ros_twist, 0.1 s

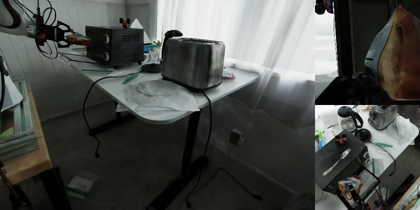R 361 380 145, 95 -21 -22, -21 4 -98, 51. Camera 119 -658 250, 56 67 -48, 78 -63 3

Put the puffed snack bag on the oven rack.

twist: {linear: {x: 0.092, y: -0.076, z: -0.041}, angular: {x: 0.12, y: 0.59, z: -0.03}}
gripper: {position: 0.051}
